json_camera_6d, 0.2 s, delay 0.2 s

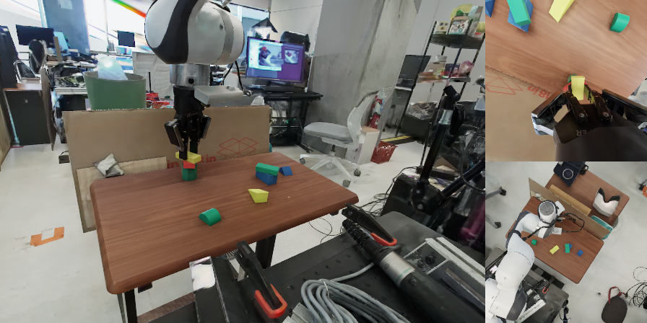R -138 -22 641, -10 91 39, -49 30 -82, 36. Camera 319, 9 -91 -40
{"arm": {"position": [-0.138, -0.022, 0.641], "rotation": [0.863, 0.277, -0.422, -0.495, 0.298, -0.816], "gripper": 0.036}}

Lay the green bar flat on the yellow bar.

{"arm": {"position": [-0.129, -0.036, 0.634], "rotation": [0.864, 0.275, -0.422, -0.494, 0.299, -0.816], "gripper": 0.058}}
